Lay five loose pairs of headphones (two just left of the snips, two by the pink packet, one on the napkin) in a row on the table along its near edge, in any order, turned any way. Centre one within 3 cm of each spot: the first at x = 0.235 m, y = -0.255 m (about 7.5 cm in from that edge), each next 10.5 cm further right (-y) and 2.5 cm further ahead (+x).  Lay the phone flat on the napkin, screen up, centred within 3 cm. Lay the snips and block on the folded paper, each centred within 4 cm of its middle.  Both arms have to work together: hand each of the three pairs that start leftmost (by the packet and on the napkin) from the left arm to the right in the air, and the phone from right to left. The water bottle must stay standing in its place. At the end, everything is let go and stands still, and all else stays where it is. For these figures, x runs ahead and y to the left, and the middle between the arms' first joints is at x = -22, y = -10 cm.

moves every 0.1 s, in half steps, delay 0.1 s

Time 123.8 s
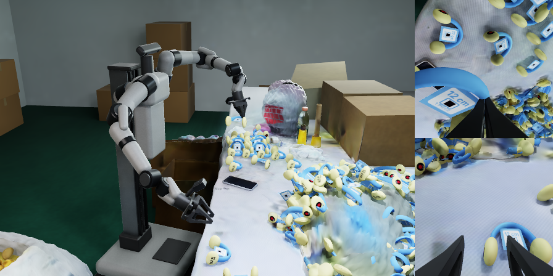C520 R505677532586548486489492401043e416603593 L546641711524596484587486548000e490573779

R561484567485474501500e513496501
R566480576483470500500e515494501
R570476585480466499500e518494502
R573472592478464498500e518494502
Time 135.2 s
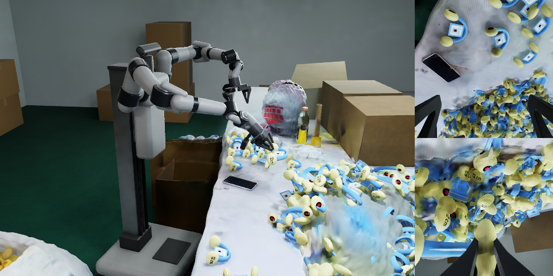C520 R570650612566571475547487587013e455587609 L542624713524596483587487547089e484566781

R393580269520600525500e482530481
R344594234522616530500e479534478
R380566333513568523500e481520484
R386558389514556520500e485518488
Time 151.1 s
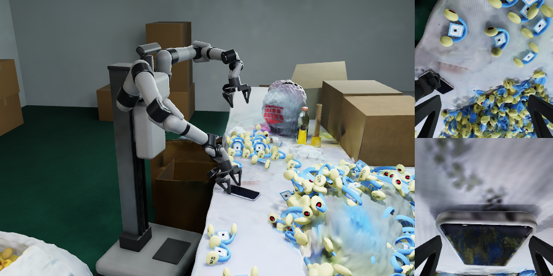C520 R531703631535591477554501584089e452601608 L542624713524596483587487547089e484566781

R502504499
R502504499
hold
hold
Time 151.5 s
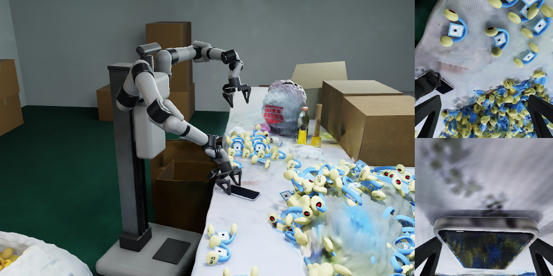C520 R531704631535591477554501584089e452601608 L542624713524596483587487547089e484566781

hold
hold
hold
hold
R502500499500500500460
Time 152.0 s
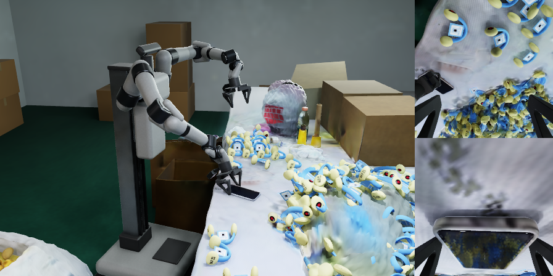C520 R531704631535591477554501584089e452601608 L542624713524596483587487547089e484566781

R500500500500500500460
R500500500500500500460
R500500500500500500460
R500500500500500500460
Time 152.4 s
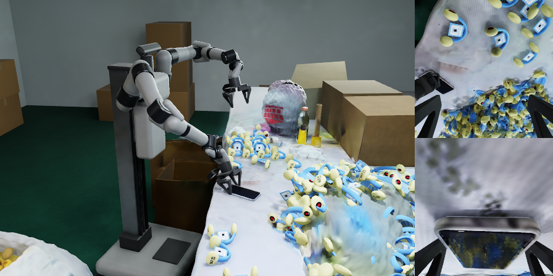C520 R531704631535591477554501584079e452601608 L542624713524596483587487547089e484566781

R500478500
R498456501
R498432518
R504412518
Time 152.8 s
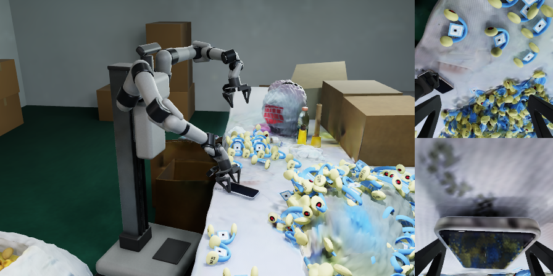C520 R530700634535591478554499584079e452600608 L542624713524596483587487547089e484566781

R502422523
R501440519
R499468503
R502484495
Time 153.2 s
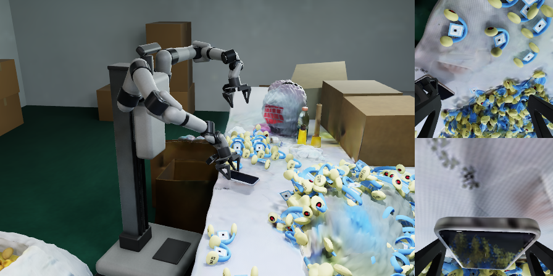C520 R530688639535591479553499585079e450593607 L542624713524596483587487547089e484566781

R503490490
R502492493
R502492493
R502492493
R502492495
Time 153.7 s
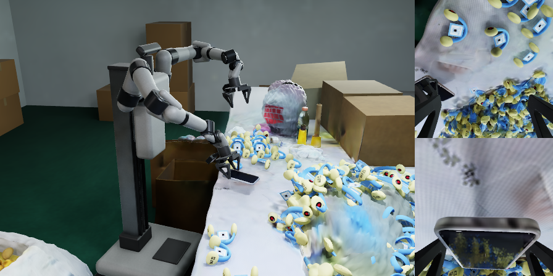C520 R530687639535591478554500584079e450592607 L542624713524596483587487547089e484566781

R501494497
hold
hold
hold
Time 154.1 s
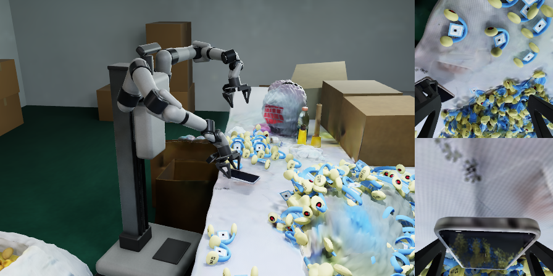C520 R530687638535591477554500584079e450591607 L542624713524596483587487547089e484566781

hold
R506488517499490498490e503494501
R522454560499466492490e509478507
R535412617498434484490e517454517
R530382662497410480490e522436526
R502374678489396483490e523426534
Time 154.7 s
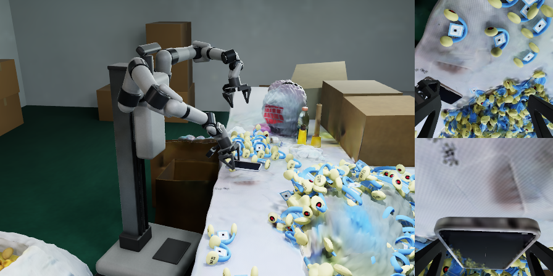C520 R534676651546588487527499596079e451585609 L542624713524596483587487547089e484566781

R470390660481398490490e518426538
R450414625475410495490e514432538
R448440585475430496490e508444533
R465466549485458499490e504464522
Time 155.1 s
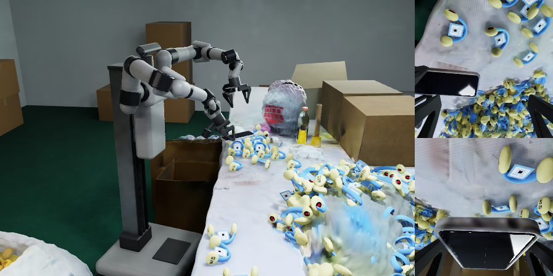C520 R527656680552585510462513592079e454572615 L542624713524596483587487547089e484566781

R485490518494482500490e504486511
R495502504
hold
hold
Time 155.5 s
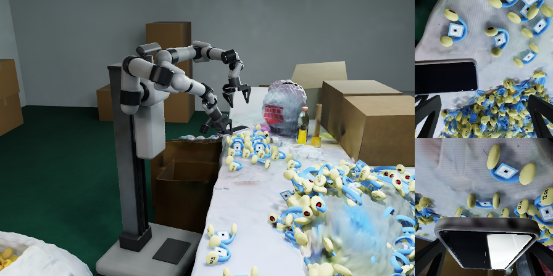C520 R524652684551585512451517586079e455568617 L542624713524596483587487547089e484566781

hold
hold
hold
hold
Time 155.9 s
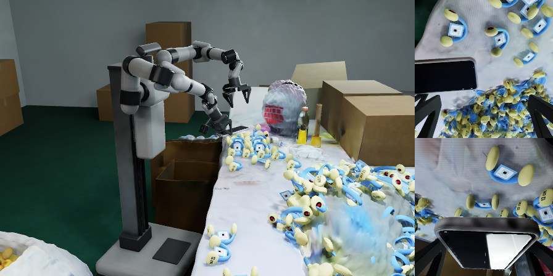C520 R524653685551585513450517585079e455568617 L542624713524596483587487547089e484566781

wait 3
L499502498e500500500
L498504494497498503500e502500499
L498506488493496505500e502502499
L500510483491494503500e503502497
L504512477487492505500e505502496
L503516473486488507500e508504493
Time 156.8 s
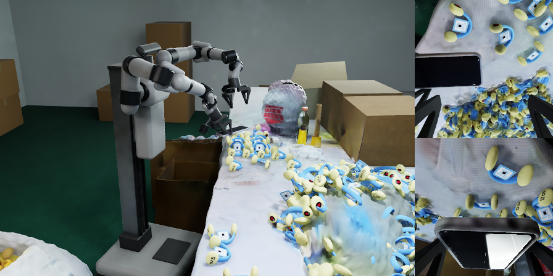C520 R524653685551585513450517585079e455568617 L541625711522595479586491550089e485566781

L505514466484486508500e508504493
L506514464483482511500e510504492
L508514463481478511500e509504490
L509510462481474511500e507504491
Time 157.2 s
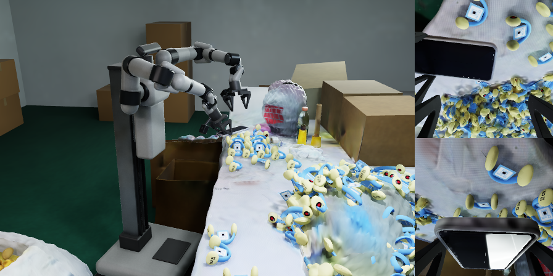C520 R524653685551585513450517585079e455568617 L540628704518594470581504559089e486567780

L512510464481470513500e509504490
L517510466484468514500e511504490
L519512472485464516500e511504490
L521512475488460519500e509504490
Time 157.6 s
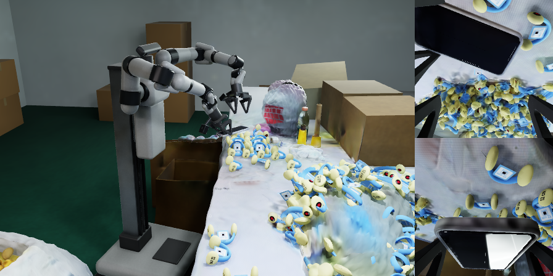C520 R524653685551585513450517585079e455568617 L542630696516591461565520573089e488568778

L522514483491456522500e510504488
L523514487494454524500e510504488
L521516494497454527500e510504488
L522518501500456528500e510504488
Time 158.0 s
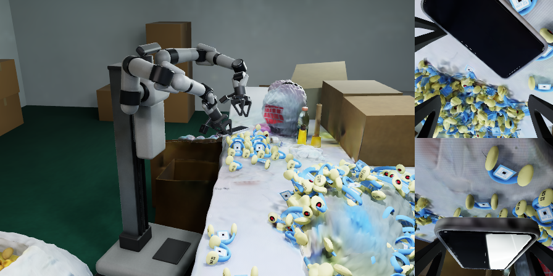C520 R524653685551585513450517585079e455568617 L545633692512591460536534587089e490568776

L517520506503456531500e510504488
L512522508504456535500e508504488
L506522511506460534500e508502488
L501522515507462536500e508502488
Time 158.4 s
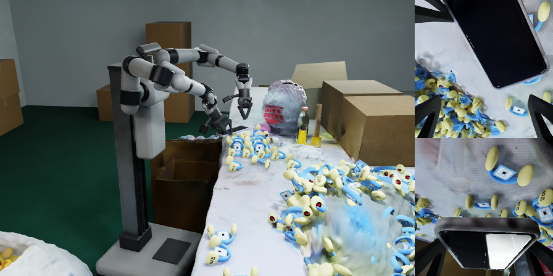C520 R524653685551585513450517585079e455568617 L547637693502593464499536593089e492569774

L497520516509466535500e507502489
L495518515509470535500e507502489
L490514514508472533500e507502489
L488510513507476531500e505502492
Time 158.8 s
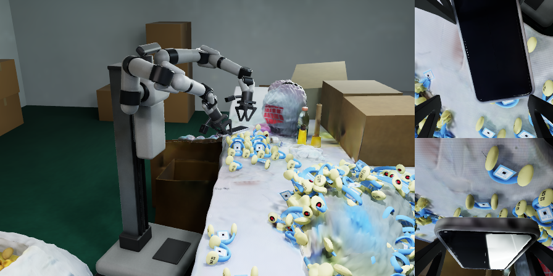C520 R524653685551585513450517585079e455568617 L545640695486593467470527591089e493570772

L490508512507480530500e505502492
L491506510507484525500e505502492
L492506507506486521500e504502494
L495504504504490516500e502500495
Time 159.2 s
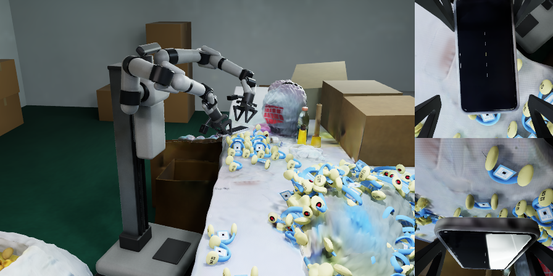C520 R524653685551585513450517585079e455568617 L542641697472590468454516587089e494570770

L498504507503494509500e501500497
L500504506e499500498
L503502503
L504502505
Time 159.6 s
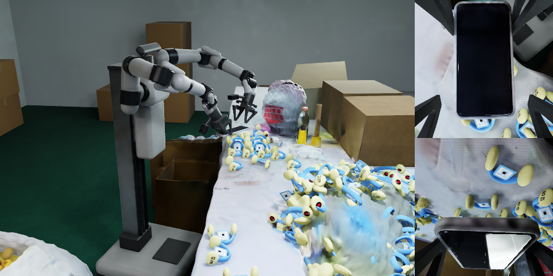C520 R524653685551585513450517585079e455568617 L541641697468589468451513586089e494571770

L504502505
L504502505
L503502503
hold
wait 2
